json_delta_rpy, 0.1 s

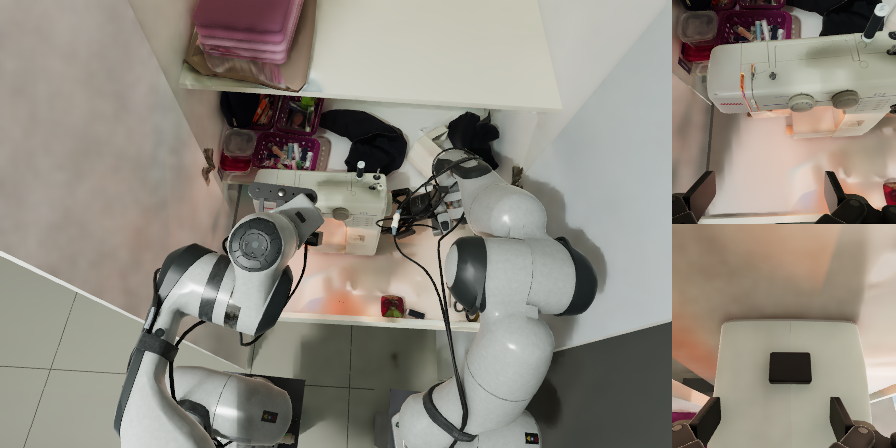R 545 -69 87, -6 81 -59, -100 -8 0, 90. L 345 156 378, 45 2 -89, -1 -100 -3, 90. Camera 7 35 1168, 42 2 -91, 9 -100 2

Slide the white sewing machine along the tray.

{"right": {"position": {"x": 0.3, "y": -0.4, "z": -0.5}, "rotation": {"roll": -0.2, "pitch": -0.1, "yaw": -0.1}}}
